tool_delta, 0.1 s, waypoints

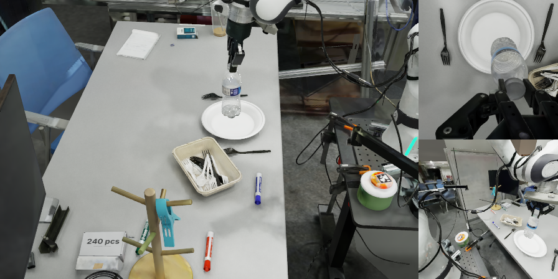R 75 812 1232, -11 99 -1, 16 0 -99, 30. Camera 1071, 0 68 74, 100 0 0

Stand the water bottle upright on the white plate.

R515483530500496499471
